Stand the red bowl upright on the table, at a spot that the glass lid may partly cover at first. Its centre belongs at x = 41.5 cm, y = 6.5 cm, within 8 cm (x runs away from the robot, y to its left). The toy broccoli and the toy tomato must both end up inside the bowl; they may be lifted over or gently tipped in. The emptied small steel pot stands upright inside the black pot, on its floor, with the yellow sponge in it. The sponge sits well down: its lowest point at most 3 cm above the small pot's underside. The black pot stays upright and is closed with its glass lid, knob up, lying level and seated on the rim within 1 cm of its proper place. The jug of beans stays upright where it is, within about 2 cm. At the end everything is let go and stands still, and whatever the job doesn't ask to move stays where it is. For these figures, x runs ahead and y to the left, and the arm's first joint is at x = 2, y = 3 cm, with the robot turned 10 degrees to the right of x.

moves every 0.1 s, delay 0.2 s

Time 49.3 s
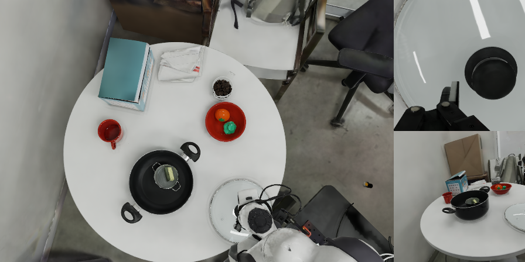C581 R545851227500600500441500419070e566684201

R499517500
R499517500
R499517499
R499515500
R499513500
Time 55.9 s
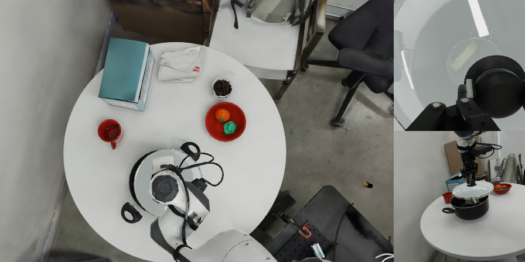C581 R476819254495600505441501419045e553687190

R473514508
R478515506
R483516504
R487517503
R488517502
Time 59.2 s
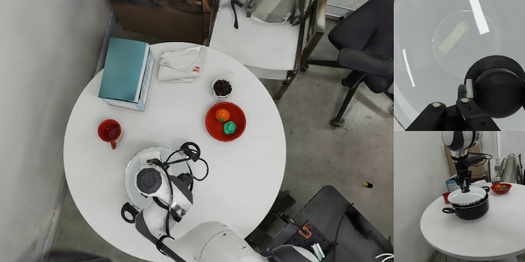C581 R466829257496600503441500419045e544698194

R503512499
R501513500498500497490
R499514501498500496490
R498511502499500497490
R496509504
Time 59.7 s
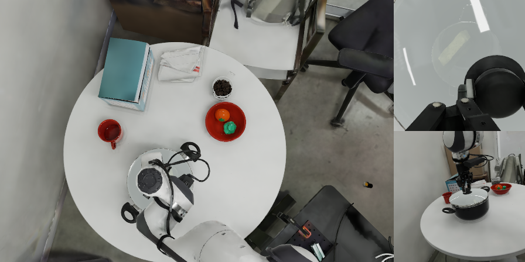C581 R468831256498600501441500419045e544698194

R496508504
R496506504
R497506504
R497506504
R498506503
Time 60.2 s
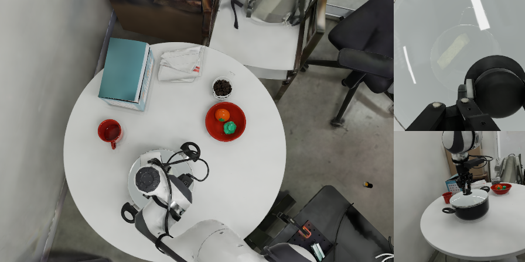C581 R468832256500600500441500419045e543700194

R499504503
R498503502
R499502502
R499502501
R500502501
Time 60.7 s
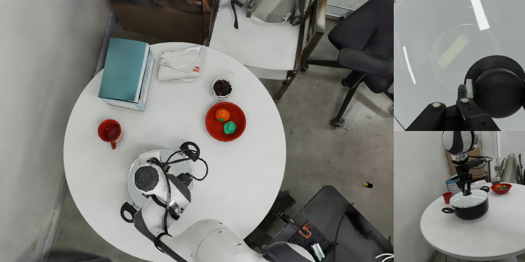C581 R467833256500600500442500419045e542701195

R500502501
R501502501
R501502501
R501502500
R501502500
R501502500
R501502500
R501502500500500500516
R501502500500500500516
R501502500500500500516
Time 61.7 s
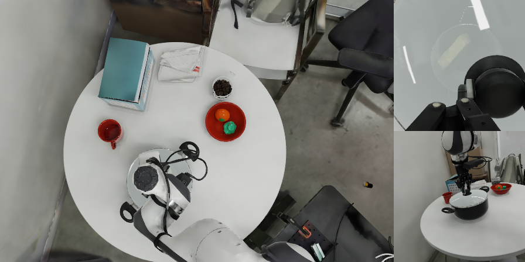C581 R467833257500600500442500419045e542701195

R501501500500500500511
R501487500
R502473501
R512466507502498499500
R524462511504497497500
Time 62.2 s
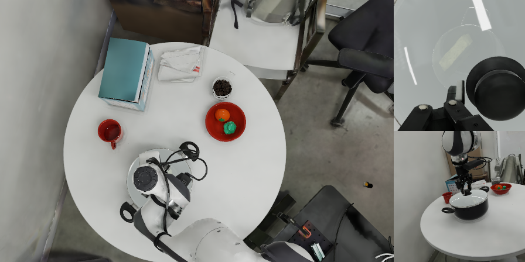C581 R467834257501600501441501419061e542701195

R537472513505496495500
R546483512506495494500
R551494510506495494500
R551500511507494494500
R549503512508493495500
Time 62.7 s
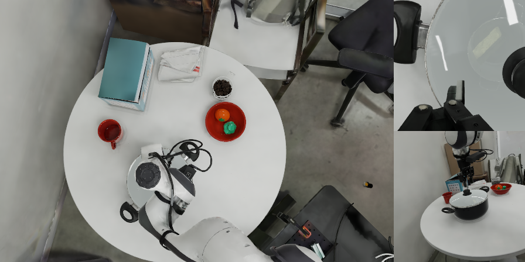C581 R473826266504600509445509417061e545697194

R548503512508493495500
R547502512508492496500
R547501512508492496500
R547501512508492496500
R547501512508493496500
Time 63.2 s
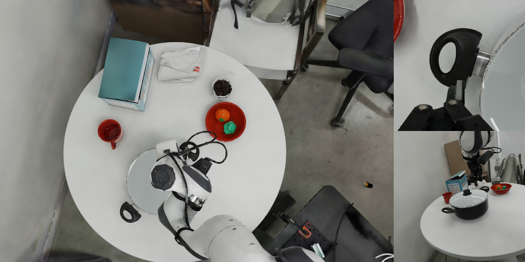C581 R489830275511597521451523416061e546696194

R546502512507493496500
R545503513507493496500
R544505514508493496500
R543508515508493495500
R532506508506495497500
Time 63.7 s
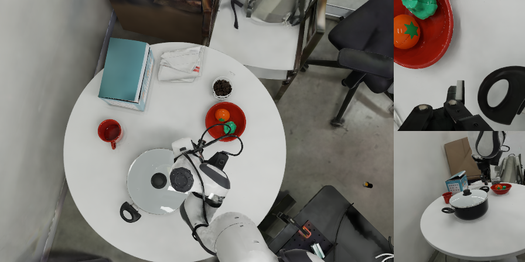C581 R504832284514593533460536416061e546695193

R526510506504496497500
R521512505504497498500
R520513506504498498500
R517510504503499499500
R514510503
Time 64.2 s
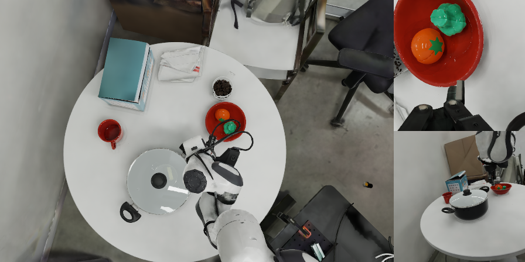C581 R514836289516590540467543416061e543698193

R511508502
R509507502
R508506503
R508505504
R507505505
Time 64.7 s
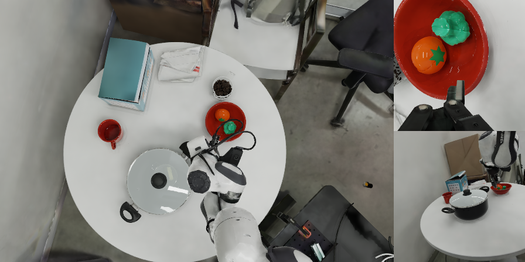C581 R518841291517589542469545416061e541702194

R506506505
R504505504
R502503503
hold
hold
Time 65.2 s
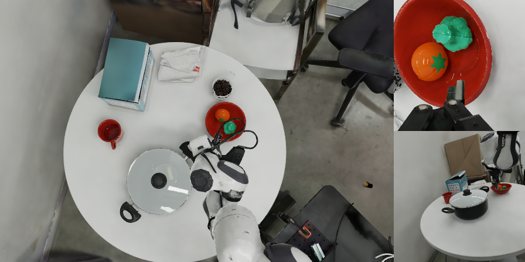C581 R520844292518589542469546417061e540704196

hold
hold
hold
hold
R500498499
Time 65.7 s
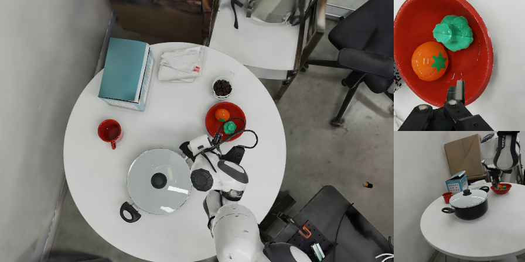C581 R520844293517589542469546417061e540705196

R500498498
R500498498
R500498498
R500498498
R501498498
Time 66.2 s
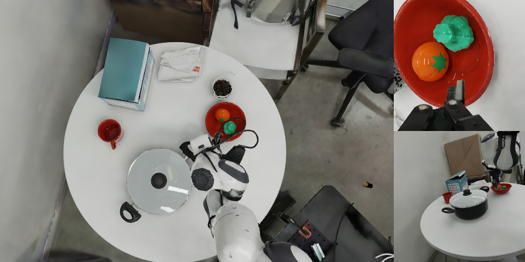C581 R520844293517589542467545417061e540705196

R502506502500499500471
R504514505500499499471
R507522508500499499474
R508528512500498499484
R507530515501498499493
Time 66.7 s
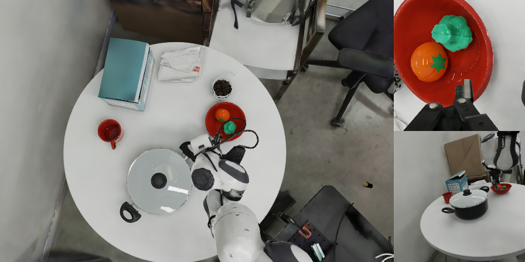C581 R520845293517589542467545417044e540705197

R505529516
R503526516
R500520513
R500517511
R500515510
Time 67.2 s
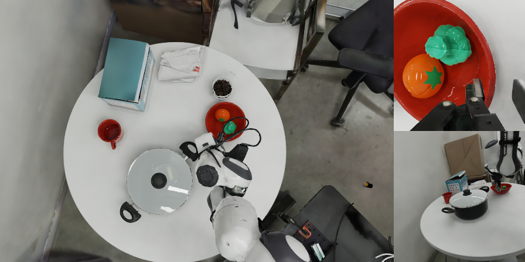C581 R523853295516590541467545417033e538711201

R501515509
R502515509
R503515509
R503515509
R501512508
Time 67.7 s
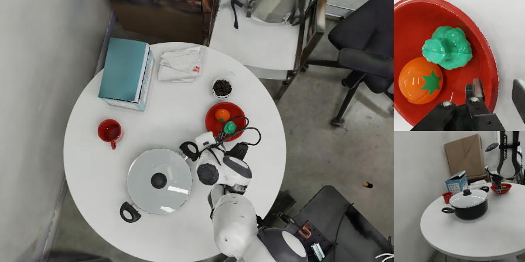C581 R524856297516589542467545417033e538714203

R500510507
R499508506
R499507505
R499507505
R500507505
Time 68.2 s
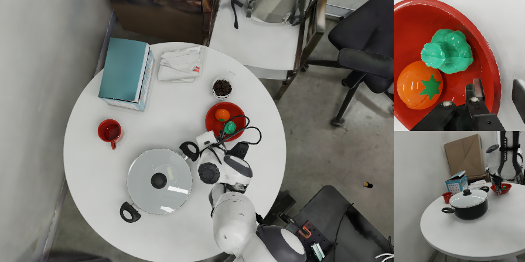C581 R525858297516589542467545417033e537716204

R500505504
R500503503
hold
hold
R500498499
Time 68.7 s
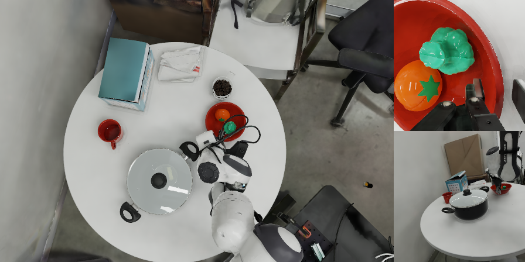C581 R524860299517589543469546417033e537718205

R500498499
R501498499
R501498499
R501498499
R501498499
R501498499
R501498499
R501498499500500500467
R501498499500500500467
R501498499500500500469
R501498499500500500479
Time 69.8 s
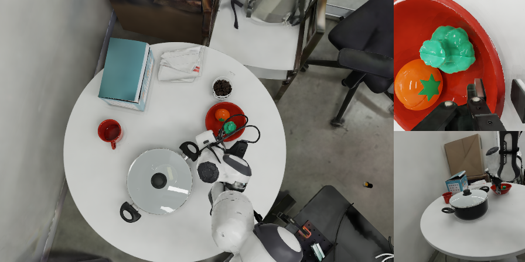C581 R524860299516589543469546417026e537718205

R501498499499500500489
R501499498499500500491
R501499498499501500491
R501499498499501500491
R500499498
R500500498
R500500498
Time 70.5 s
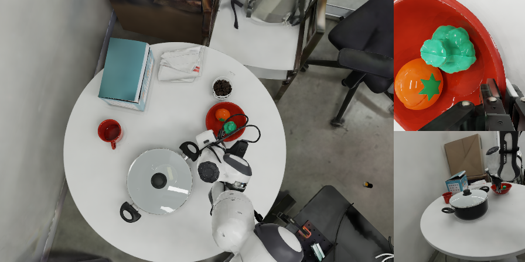C581 R524859299516589543469546417009e537718205

R500501498
R501490494
R502478491
R504477477500502499492
R507479465500503499492
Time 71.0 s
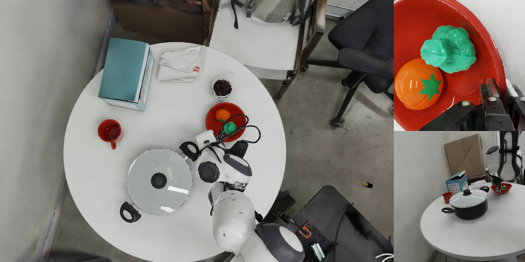C581 R524859299516589542468545417009e537716204

R509486455501504498491
R510492450501506499492
R510495450502507500492
R510495452503507500491
R510494455503507501491
